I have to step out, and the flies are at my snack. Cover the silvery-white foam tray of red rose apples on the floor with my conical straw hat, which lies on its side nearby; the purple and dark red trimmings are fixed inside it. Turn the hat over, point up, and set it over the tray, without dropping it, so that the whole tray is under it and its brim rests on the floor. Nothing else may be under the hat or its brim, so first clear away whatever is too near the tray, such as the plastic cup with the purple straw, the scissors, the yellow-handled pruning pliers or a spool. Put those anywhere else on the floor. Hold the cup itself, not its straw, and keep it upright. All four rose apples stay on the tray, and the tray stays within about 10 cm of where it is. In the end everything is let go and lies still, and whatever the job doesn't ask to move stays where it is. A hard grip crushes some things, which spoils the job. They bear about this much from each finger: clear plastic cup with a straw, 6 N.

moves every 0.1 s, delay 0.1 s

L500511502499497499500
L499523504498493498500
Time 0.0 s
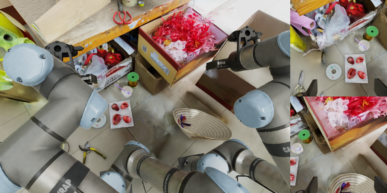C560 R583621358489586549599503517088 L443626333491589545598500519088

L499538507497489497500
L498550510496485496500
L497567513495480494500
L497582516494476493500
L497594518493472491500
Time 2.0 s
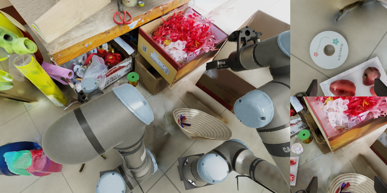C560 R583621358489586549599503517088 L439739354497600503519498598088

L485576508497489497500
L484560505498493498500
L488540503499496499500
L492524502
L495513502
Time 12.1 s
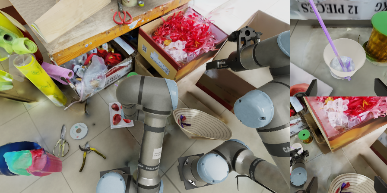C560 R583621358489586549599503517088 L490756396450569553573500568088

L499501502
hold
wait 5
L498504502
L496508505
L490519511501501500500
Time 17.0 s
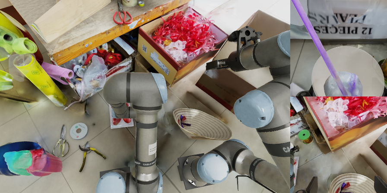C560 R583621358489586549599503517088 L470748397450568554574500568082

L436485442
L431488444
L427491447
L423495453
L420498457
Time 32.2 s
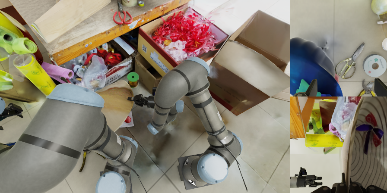C560 R487704360402510517510600500002 L349687312500600500573500568088

R510520498501499501514
R513520498501499501511
R520524498500499498529
R526528497499498494529
R530539497498497489540
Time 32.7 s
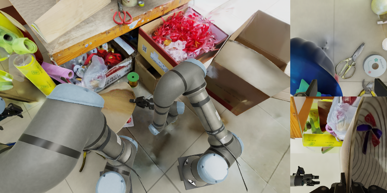C560 R490710360402509517510600501010 L349687312500600500573500568088

R533549496498496485532
R531560496497495482540
R529569495496494480533
R522574495496493479540
R517578495495493479540
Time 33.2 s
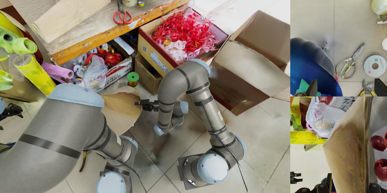C560 R499725359404525513525597499049 L349687312500600500573500568088

R513575496496494481536
R511572496496495483526
R510565497497497486519
R509560498498498489507
R508551499499499492500
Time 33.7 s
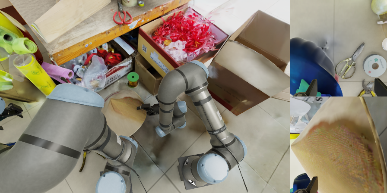C560 R503746358410543506543590497087 L349687312500600500573500568088

R506545499500499494500
R505538499500500495500
R504533499500500496500
R503523499
R501515499
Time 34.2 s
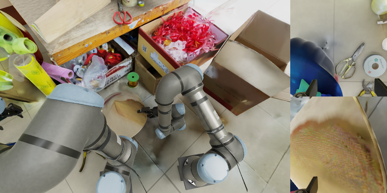C560 R505760358413549505549587497087 L349687312500600500573500568088

R500509499
R500505499
R499503499
R499501499
hold
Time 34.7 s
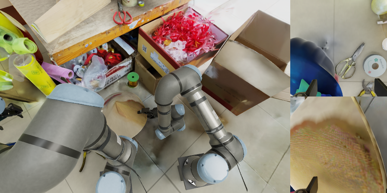C560 R505762358414550505550587497087 L349687312500600500573500568088

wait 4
R506500500
R512500500
R519500500
R525500499
R528500499
R530500498
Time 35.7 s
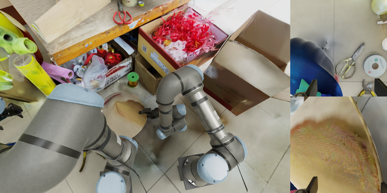C560 R509762357414550505550587497087 L349687312500600500573500568088

R533497498
R535493498
R533474498500500497500
R529456499500500495500
R527434499499500492500
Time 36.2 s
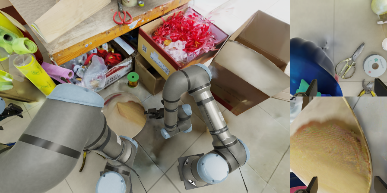C560 R519759357414551505551586497087 L349687312500600500573500568088

R525419498499500490500
R525409498499500489500
R525403497499500488500
R523409496499500488500
R521416496500500489500
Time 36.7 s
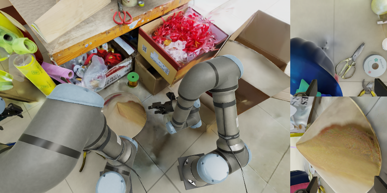C560 R526734357420560504560580496087 L349687312500600500573500568088

R517433496500500491500
R514447496500500493500
R510465497500500496500
R507478498
R504488499
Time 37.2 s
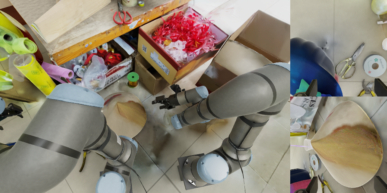C560 R530718356425566504566575496087 L349687312500600500573500568088

R503494500
R502497500
R501498500
hold
hold
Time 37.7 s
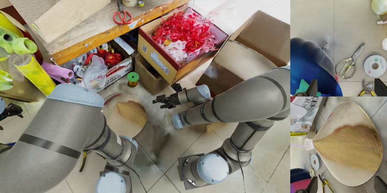C560 R530715356425566504566575496087 L349687312500600500573500568088

hold
hold
hold
hold
hold
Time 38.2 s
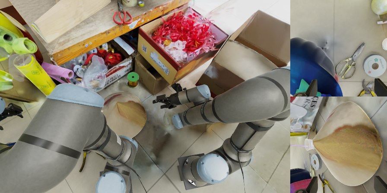C560 R530715356425567504566575496087 L349687312500600500573500568088

hold
hold
hold
hold
hold
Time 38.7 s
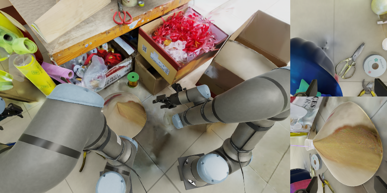C560 R530715356425566504566575496087 L349687312500600500573500568088

hold
hold
hold
hold
hold
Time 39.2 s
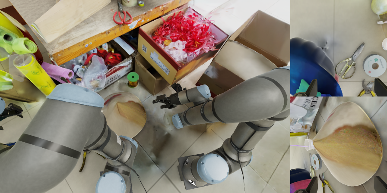C560 R530715356425566504566575496087 L349687312500600500573500568088

done
